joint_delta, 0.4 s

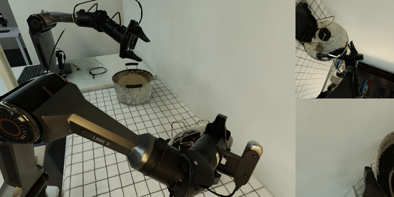R joints -26 109 -72 89 56 -27, 488 -345 205, 79 52 -33, -28 -17 -94, 33. L joints -27 91 -83 -58 33 -36, 380 -15 351, 51 -79 -35, 34 -18 92, 69. Camera 200 -592 534, 28 79 -54, 94 -33 0

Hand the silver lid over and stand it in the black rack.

R428429531439574542501 L500500500500500500501
